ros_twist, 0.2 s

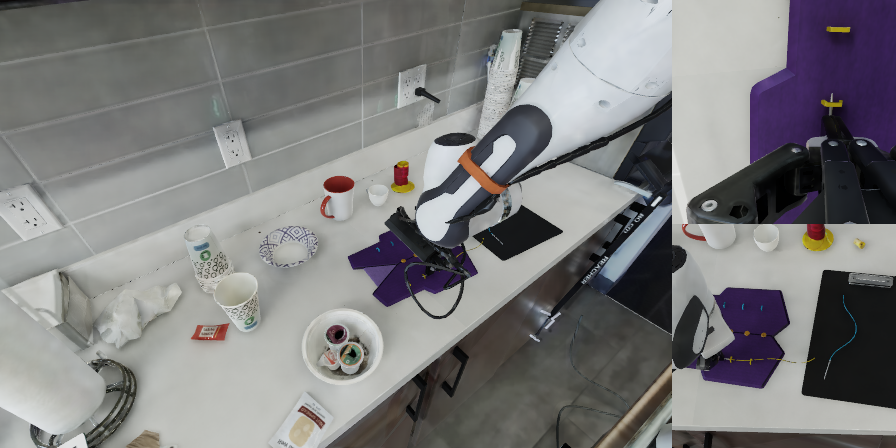R 509 68 19, -1 0 -100, 100 -5 -1, 1. Camera 159 500 631, 67 -35 -65, -51 -86 -6

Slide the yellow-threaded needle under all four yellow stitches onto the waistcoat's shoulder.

twist: {linear: {x: 0.001, y: -0.001, z: -0.002}, angular: {x: 0.00, y: 0.00, z: 0.00}}
gripper: {position: 0.000}
